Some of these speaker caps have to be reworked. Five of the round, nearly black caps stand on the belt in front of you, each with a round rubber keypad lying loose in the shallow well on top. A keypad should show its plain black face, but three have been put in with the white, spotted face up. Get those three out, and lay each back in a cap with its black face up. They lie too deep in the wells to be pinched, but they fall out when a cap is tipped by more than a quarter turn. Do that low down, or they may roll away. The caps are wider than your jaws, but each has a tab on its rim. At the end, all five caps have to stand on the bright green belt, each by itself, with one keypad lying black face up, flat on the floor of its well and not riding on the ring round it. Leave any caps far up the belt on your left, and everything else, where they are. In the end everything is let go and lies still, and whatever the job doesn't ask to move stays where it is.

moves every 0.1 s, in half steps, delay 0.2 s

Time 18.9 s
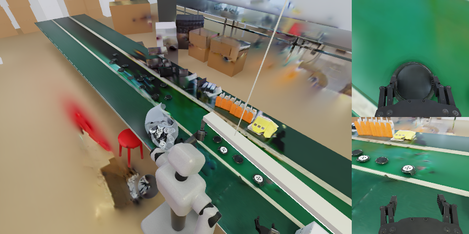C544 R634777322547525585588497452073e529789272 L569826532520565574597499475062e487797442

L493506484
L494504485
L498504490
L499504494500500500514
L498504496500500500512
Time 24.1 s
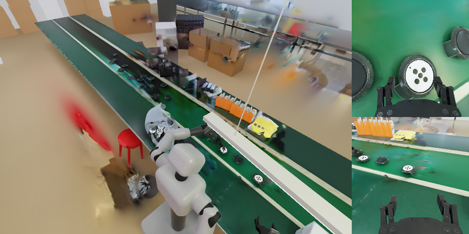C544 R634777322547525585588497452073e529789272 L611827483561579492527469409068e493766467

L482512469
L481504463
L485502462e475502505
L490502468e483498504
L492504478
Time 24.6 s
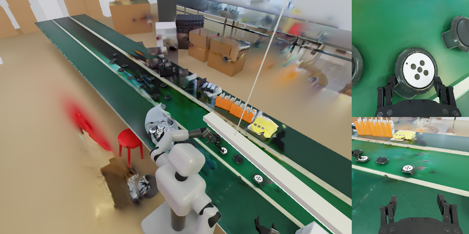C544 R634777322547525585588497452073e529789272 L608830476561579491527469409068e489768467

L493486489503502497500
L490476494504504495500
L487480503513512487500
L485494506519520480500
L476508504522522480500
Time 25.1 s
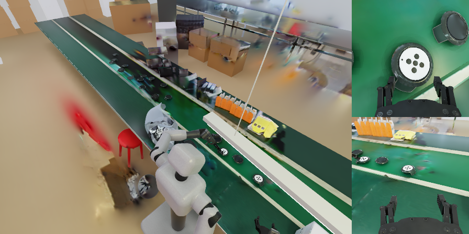C544 R634777322547525585588497452073e529789272 L606826475565576493521473406068e484767469

L477512502521520481500
L486510498512512489500
L486510498511510491500
L487504500516514484500
L484508500515514489500
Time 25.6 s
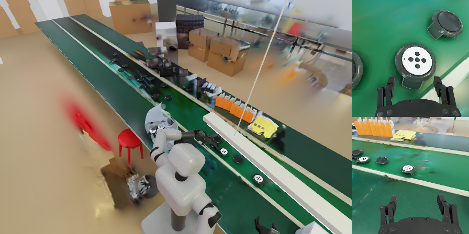C544 R634777322547525585588497452073e529789272 L603826476576565494504487401068e474766470

L486510498513514490500
L487506500514514486500
L487508500509508492500
L493510496
L499504494
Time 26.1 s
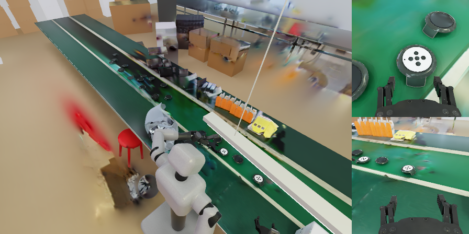C544 R634777322547525585588497452073e529789272 L600827477582557494492500400068e469766471

L498504496
L498504496
L499504494
L498502496
hold
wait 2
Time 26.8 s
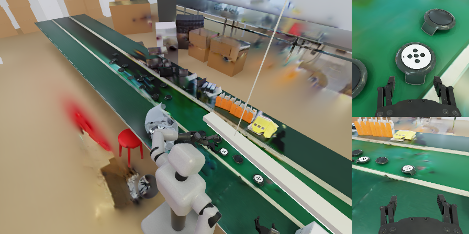C544 R634777322547525585588497452073e529789272 L600827477582557493492500400068e469766470

hold
L507516498500506500500
L514530496500510500500
L514532499
L513524500
L507516501500500500494
L501514498499500502494
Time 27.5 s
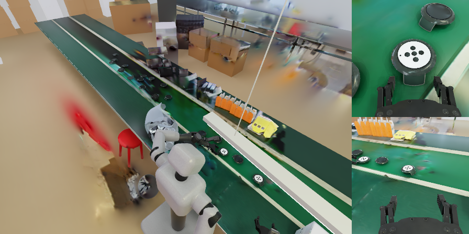C544 R634777322547525585588497452073e529789272 L602832476582557490487501401068e472768470

L500508500499500502460
L499508502499500502460
L497508503500500500460
L496508502502500501463
L497508500500500503463
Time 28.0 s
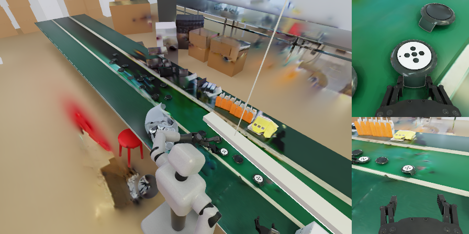C544 R634777322547525585588497452073e529789272 L603833476582556489487500401038e473768469

L497508500500500503463
L493494496
L488478493498500499490
L472458477511508493490
L459444465526516488490
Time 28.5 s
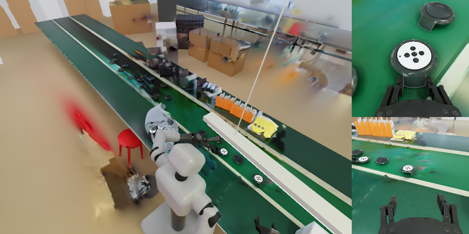C544 R634777322547525585588497452073e529789272 L601832475581557489486500401038e470767470

L446440450532520487490
L438444440530522489490
L436442436527522489490
L435442441529520487490
L461464462516512493490
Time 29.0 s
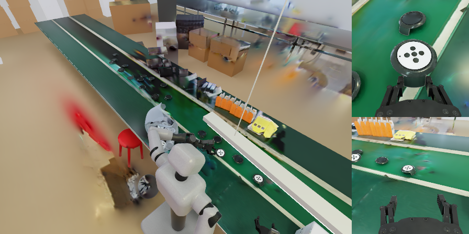C544 R634777322547525585588497452073e529789272 L587818463585552489471528408038e456759471

L489488485
L501496498
L502496501
L502496501
L503496500
L501496498
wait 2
L502498501539522494490
L502498501577544489490
L498502499587550489490
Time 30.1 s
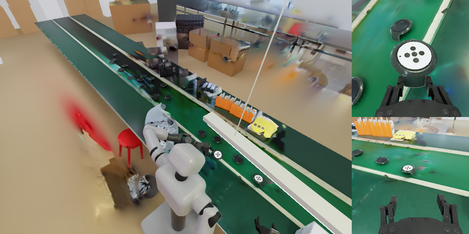C544 R634777322547525585588497452073e529789272 L583814459586550489463547420038e449754470

L497500500587550489490
L498500499586550491490
L500500500587550489490
L500500500587550489490
L500500500586550488490
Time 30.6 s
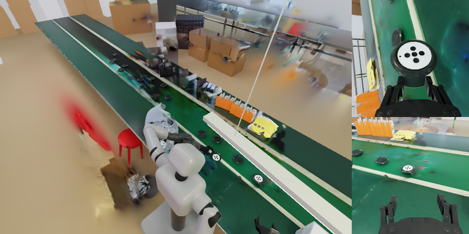C544 R634777322547525585588497452073e529789272 L582814459586550489450587504038e450752471

L501498498586552488490
L500500500586552491490
L500500500560534493490
L501500498534520494490
L501500496515510497490
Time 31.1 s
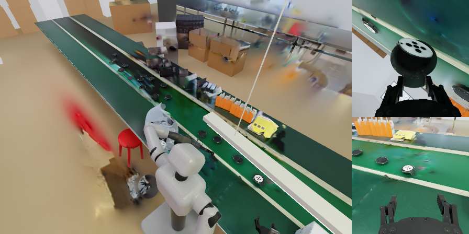C544 R634777322547525585588497452073e529789272 L582814459586551490476557579038e451750472

hold
hold
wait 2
L501500498465480505490
L501500498431460508490
L502500501424456510490
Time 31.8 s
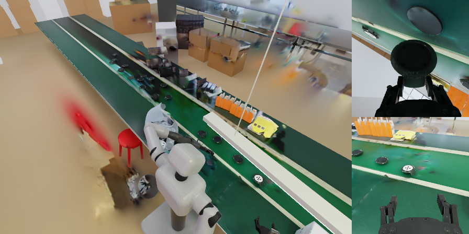C544 R634777322547525585588497452073e529789272 L582814459586550489474561575038e451749472

L499502502423456511490
L500500503424454510490
L499502504424454510490
L499504502424454510490
L499502502424454510490
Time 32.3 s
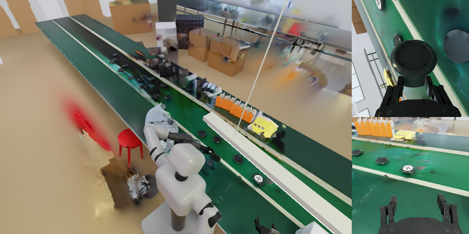C544 R634777322547525585588497452073e529789272 L583814458586550488450586500038e450751472

L497502500423456511490
L499502502423456511490
L500502503424454510490
L500502503424454510490
L517518517448468509490
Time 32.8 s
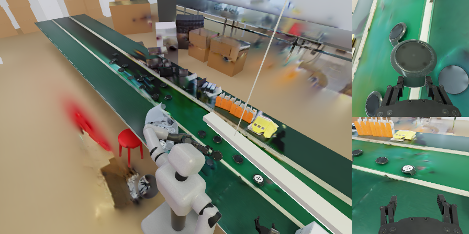C544 R634777322547525585588497452073e529789272 L583814459586550489460552424038e451754471

L537532534471482507490
L537532536479488506490
L538534539481486507490
L545536543480484509490
L542530537481486507490
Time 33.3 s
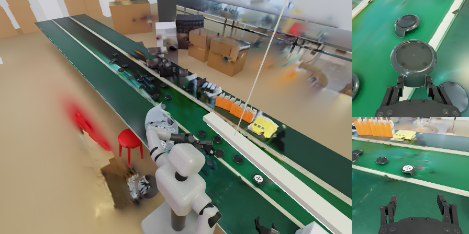C544 R634777322547525585588497452073e529789272 L590821465584553489475520405038e457760471

L542528540482486506490
L544534544479484506490
L540530539482486506490
L528524529491492505490
L522520521
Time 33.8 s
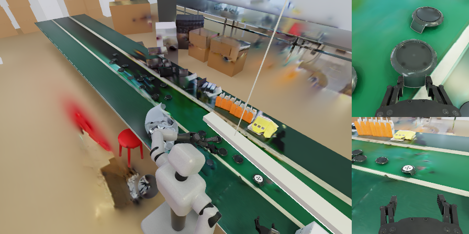C544 R634777322547525585588497452073e529789272 L600830474582556489486501401038e469766470

L511520512
L503518505
L499514502502500501514
L497510500500500503508
L497504500499500502506
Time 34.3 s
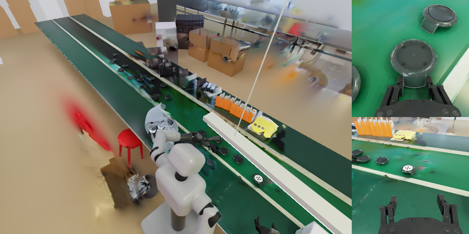C544 R634777322547525585588497452073e529789272 L603833477582557490487500401039e474768470

L497504500
L497506500
L497504500
L490488502500500500527
L482472503500500500527
L479442506500500500517
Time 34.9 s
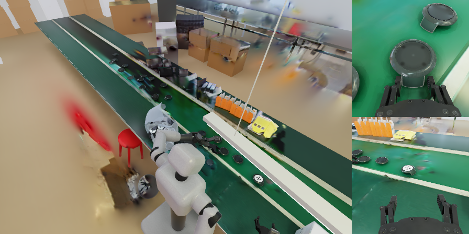C544 R634777322547525585588497452073e529789272 L602833476581557489487500401055e473767470

L485416506
L495438506
L500474503
L500496500
hold
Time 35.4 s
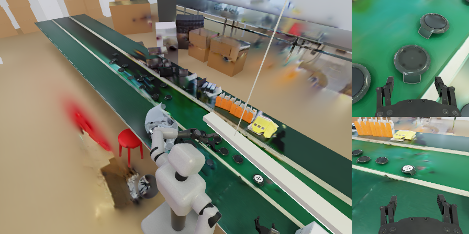C544 R634777322547525585588497452073e529789272 L599822477581558489487500401072e468762472

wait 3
L494500479502506504500e500492503
L476510428506522518500e505474509
L448522381512538536500e510454516
L419528370515546544500e512444517
L407524396515540538500e506446515
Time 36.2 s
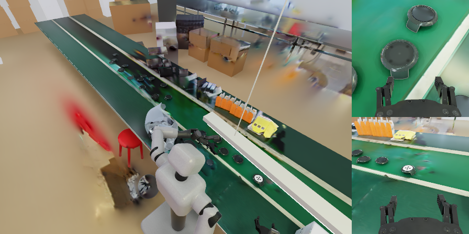C544 R634777322547525585588497452073e529789272 L593825464570569481473500404072e468758473

L429516441511524527500e501460508
L468506479505510512500e502482504
L495500496
hold
hold
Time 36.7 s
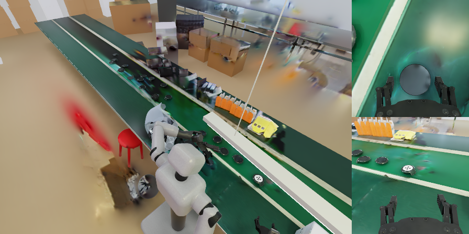C544 R634777322547525585588497452073e529789272 L579829449550583475455499411072e470750475

hold
L500512497
L499524494
L498530493
L498528496
L498522499
L498520499
